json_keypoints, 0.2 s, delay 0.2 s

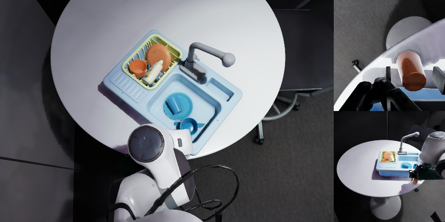R 502 57 38, 11 -8 -99, 59 81 0, 63. Camera 392 44 821, 29 0 -96, 0 -100 0
{"arm": {"points": [489.3, 66.2, 157.4, 477.7, 23.7, 38.4, 526.7, 90.2, 38.5]}}

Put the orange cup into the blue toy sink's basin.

{"arm": {"points": [489.4, 65.9, 157.4, 489.8, 39.7, 38.4, 514.8, 73.6, 38.5]}}
